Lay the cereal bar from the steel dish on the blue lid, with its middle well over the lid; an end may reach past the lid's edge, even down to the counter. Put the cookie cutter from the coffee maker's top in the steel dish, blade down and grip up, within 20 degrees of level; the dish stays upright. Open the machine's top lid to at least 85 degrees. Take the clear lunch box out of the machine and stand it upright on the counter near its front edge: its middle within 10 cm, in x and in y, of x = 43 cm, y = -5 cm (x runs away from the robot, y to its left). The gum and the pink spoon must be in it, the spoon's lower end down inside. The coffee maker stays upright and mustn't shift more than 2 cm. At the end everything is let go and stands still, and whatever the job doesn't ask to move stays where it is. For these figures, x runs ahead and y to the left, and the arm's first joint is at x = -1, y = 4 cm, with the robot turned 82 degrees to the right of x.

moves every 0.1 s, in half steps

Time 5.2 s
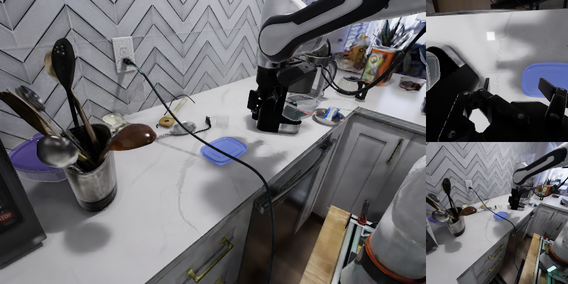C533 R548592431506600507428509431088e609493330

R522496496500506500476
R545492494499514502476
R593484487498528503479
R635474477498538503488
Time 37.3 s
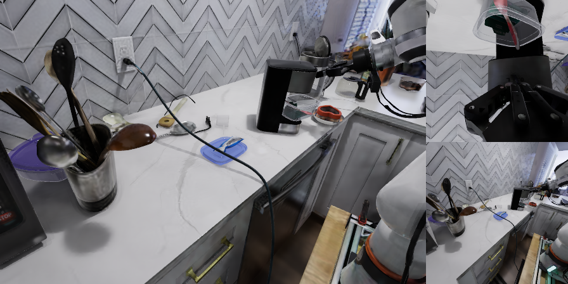C533 R599566469422549539455499411000e618494335

R490460493502508504500
R495458489502508504500
R497458491502506501500
R493458493
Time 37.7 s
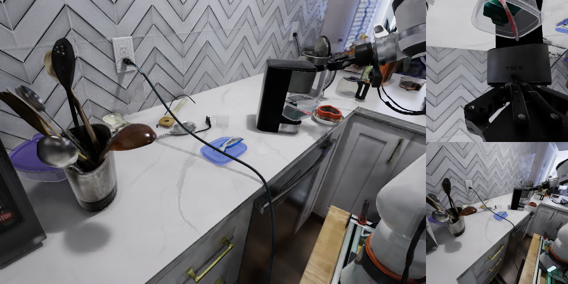C533 R598559469421547540454499411001e619494331

R483450496
R474440499503506499500
R462422503505512503500
R455410503507518507500
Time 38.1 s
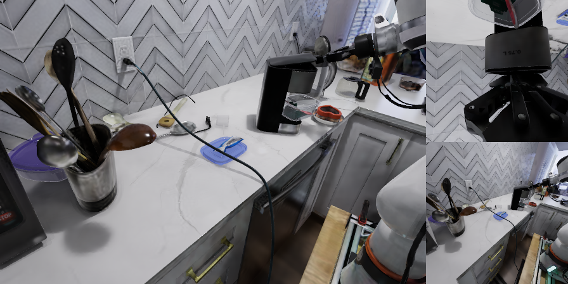C533 R594551470422546542452499412001e620494328

R445396504509522511500
R437388501512524515500
R425392498510520514500
R416402497507516512500
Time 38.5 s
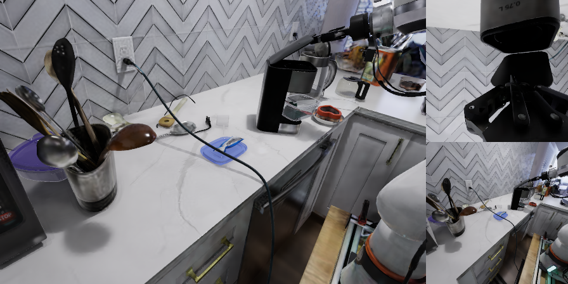C533 R585535472424541550445500416001e621495321

R407418498504510508500
R401428504504508505500
R394440511502508504500
R388448517502506504500
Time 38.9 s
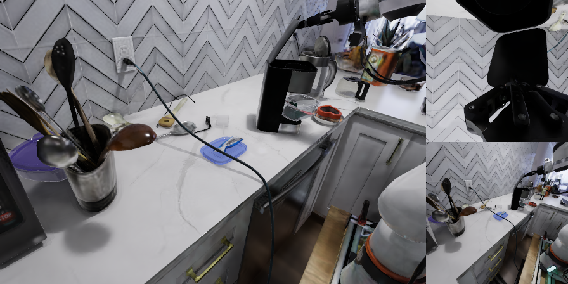C533 R570525472424539552444500417000e620495319

R391464516501506503500
R397476521501506503500
R418490522501506503500
R435498522501508503500
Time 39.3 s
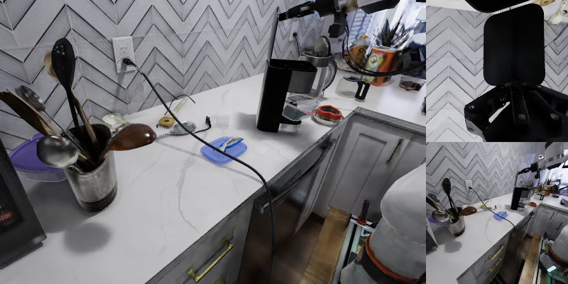C533 R555521472423538551444500417000e618494322

R463502519502508501500
R483500515502508501500
R494498513502506501500
R498498511501506503500
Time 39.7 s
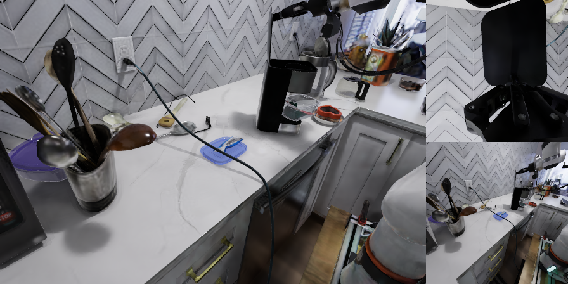C533 R552521473424538552444500417000e617494323

R499498509501506503500
R499500509501506503500
R497500508
R499502504
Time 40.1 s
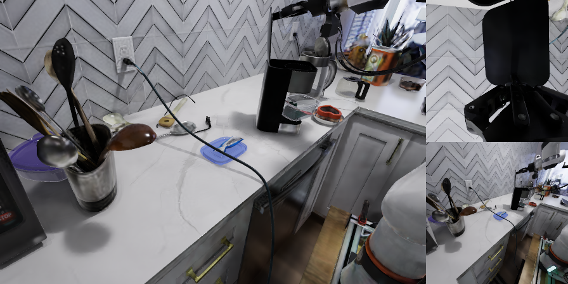C533 R552521474424537553442499418000e617494323

hold
hold
hold
hold
R523508501495506497500
